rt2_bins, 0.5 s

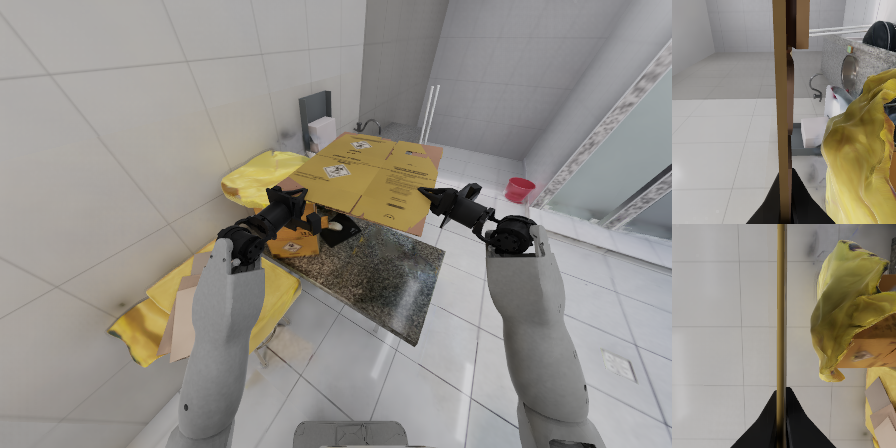R 593 -167 525, 76 65 0, 0 0 -100, 4. L 587 144 526, 87 -49 -2, -1 1 -100, 3. Base. Camera 155 60 830, 72 0 -70, 0 -100 0

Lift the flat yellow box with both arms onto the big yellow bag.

0 128 127 127 128 128 128 255 128 128 126 128 128 130 255 147 128 137
